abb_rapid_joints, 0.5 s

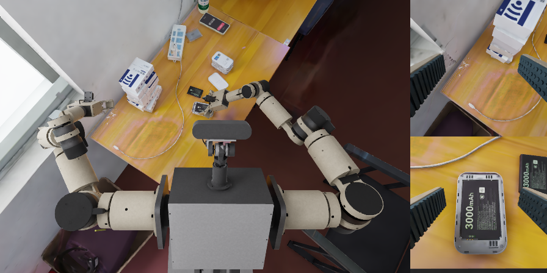R joints 25 107 35 -22 74 59 -52, 498 54 51, 14 59 -79, 97 -23 1, 75. L joints -50 61 -52 -117 -77 133 -72, 410 447 291, 57 1 -82, 2 -100 1, 76. Camera -20 50 1215, 30 -1 -95, 0 -100 1
T_ROB_R: MoveAbsJ [25.2,107.0,34.9,-22.0,74.0,58.8,-52.0], vmax, fine, tool0;
T_ROB_R: g_MoveTo 75.2;
T_ROB_L: MoveAbsJ [-50.0,60.5,-52.2,-116.6,-77.5,132.7,-71.5], vmax, fine, tool0;
T_ROB_L: g_MoveTo 75.6;

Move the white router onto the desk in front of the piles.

T_ROB_R: MoveAbsJ [26.3,108.6,36.0,-18.6,73.5,59.2,-53.3], vmax, fine, tool0;
T_ROB_R: g_MoveTo 75.6;
